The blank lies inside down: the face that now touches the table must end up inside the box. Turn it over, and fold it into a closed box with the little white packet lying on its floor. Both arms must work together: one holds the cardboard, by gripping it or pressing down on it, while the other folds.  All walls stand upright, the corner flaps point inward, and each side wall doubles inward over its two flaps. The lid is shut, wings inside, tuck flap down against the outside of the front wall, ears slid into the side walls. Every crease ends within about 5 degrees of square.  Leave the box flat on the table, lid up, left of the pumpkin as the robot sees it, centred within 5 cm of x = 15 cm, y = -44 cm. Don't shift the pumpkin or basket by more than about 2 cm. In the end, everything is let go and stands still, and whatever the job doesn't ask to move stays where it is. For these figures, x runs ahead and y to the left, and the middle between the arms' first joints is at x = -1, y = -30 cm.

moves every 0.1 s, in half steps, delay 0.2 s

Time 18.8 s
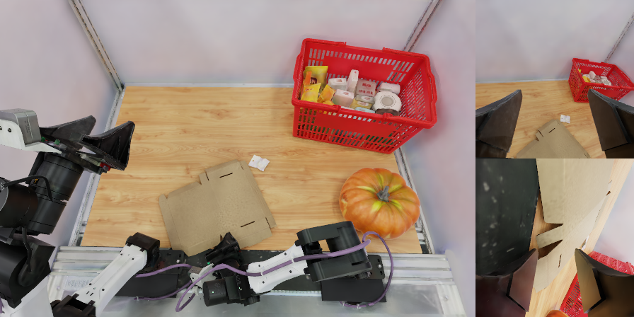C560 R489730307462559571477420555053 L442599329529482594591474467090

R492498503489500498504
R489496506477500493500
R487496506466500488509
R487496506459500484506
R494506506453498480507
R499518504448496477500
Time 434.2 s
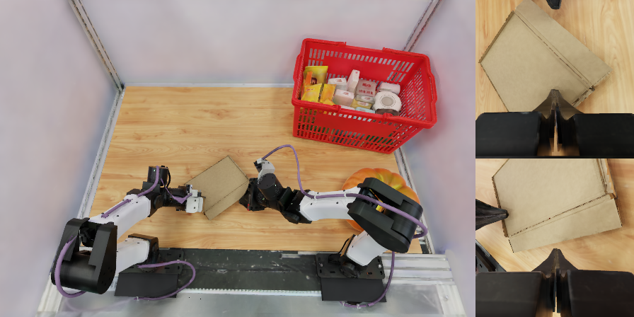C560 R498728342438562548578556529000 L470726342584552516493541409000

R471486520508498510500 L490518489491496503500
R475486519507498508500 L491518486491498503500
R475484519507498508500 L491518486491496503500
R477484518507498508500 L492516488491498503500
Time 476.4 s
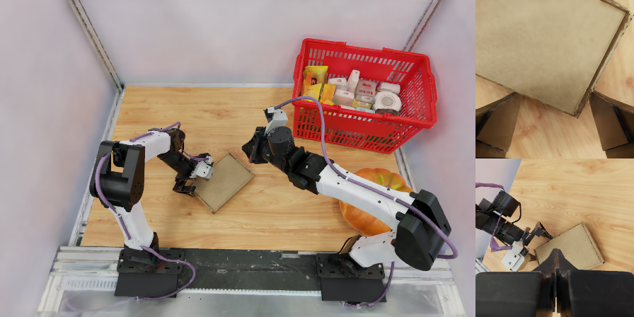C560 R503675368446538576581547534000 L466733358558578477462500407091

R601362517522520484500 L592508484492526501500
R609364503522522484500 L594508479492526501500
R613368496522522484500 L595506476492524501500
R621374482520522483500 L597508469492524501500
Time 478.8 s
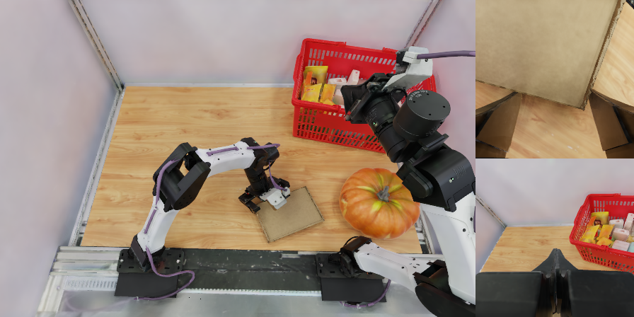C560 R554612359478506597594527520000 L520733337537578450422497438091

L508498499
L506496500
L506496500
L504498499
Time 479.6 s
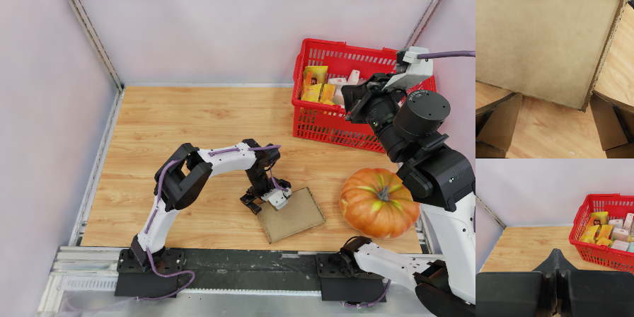C560 R554612359479506597595526519000 L522733337538577450422498438091

R500500500501500502523 L478498499497502503500
R500500500501500502523 L460494499494506506500
R500500500501500502540 L454468507490500501500
R500500500501500502524 L452442514488496496500
R500500500501500502540 L458406527480480484500
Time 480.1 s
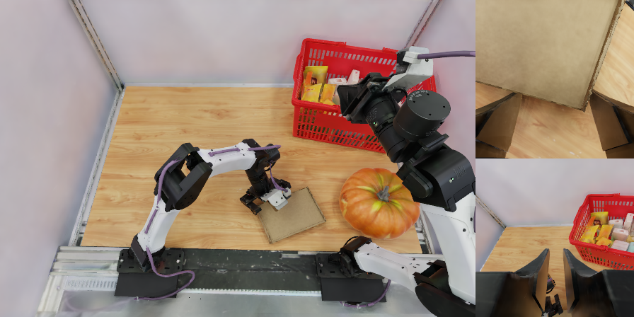C560 R554611359479506598594527519028 L521733336537577448421497439091

R498500501500500500526 L469374534473468471500
R498502501500500500540 L469340540471454459500
R499504503500500500524 L464322544469446453500
R499504503500500500517 L453344531472450461500
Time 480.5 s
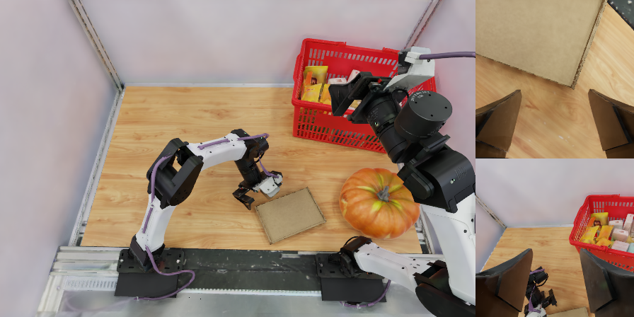C560 R554611359479505598594527519073 L516722342551567446429497429091

R499504503 L446376514473456469500
R499506503 L461430498479474482500
R499508503 L478466491484486491500
R499508503 L490486491491494497500
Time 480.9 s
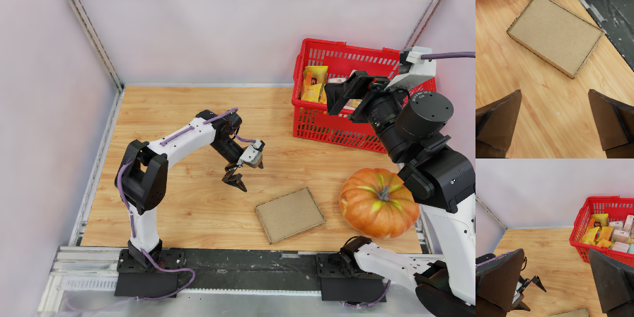C560 R554610359479504598594527519090 L509701349574551456448501414091

R498506501 L490496491494496500500
L489498491
L489498493
L492496494
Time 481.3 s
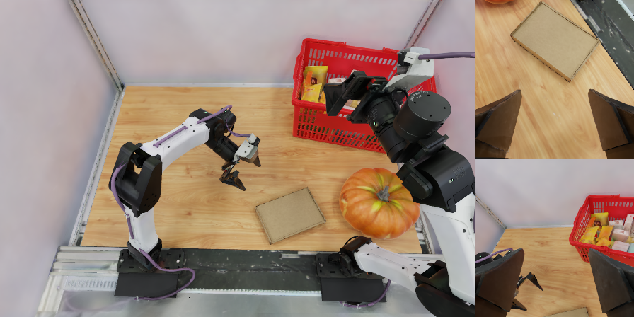C560 R554611359479505598594527519090 L509700348575549456450499414091

L495490497
L497490499
L497494499
hold
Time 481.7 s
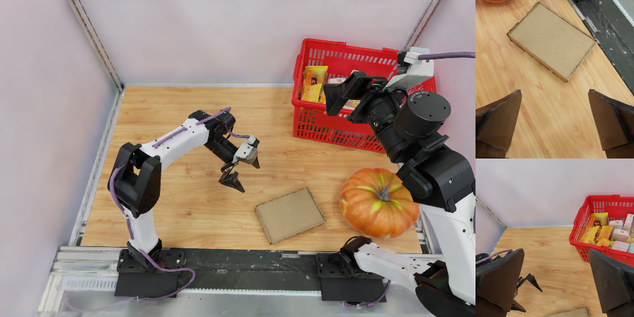C560 R554611359479505598594527519090 L509699347575548456450498413091

L498506501
L501504502
L501504502
hold
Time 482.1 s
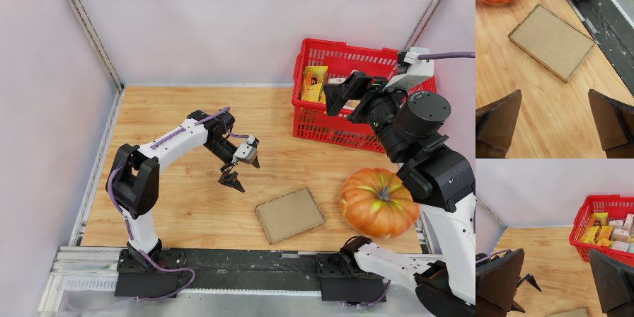C560 R554611359479505598594527519090 L509699347575548455450498413091

hold
hold
hold
hold
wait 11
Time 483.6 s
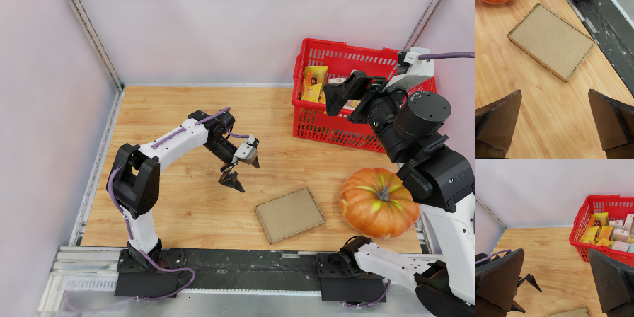C560 R554611359479505598594527519090 L509699347575548455450498413091

done
